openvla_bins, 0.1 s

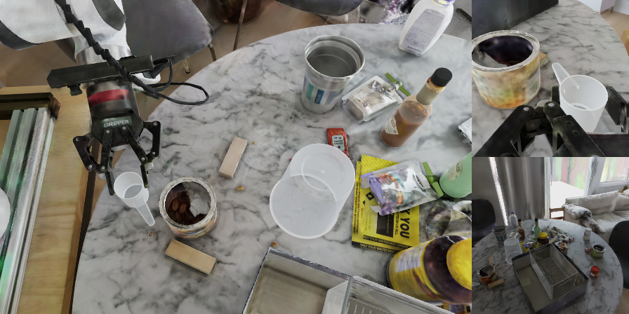R -170 45 546, 22 97 -7, -97 21 -11, 46. Camera 549, 0 -45 -90

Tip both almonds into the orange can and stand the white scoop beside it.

128 128 128 129 128 127 183
